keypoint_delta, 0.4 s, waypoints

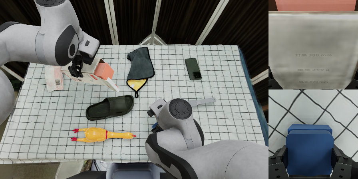R 138 764 114, 0 100 -1, 80 1 59, 51. L -217 583 344, -5 100 1, -30 -1 -95, 81. Camera 824, 0 93 38, 100 0 0

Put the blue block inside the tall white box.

R499467501508501508491501495 L499500499506501513498499491
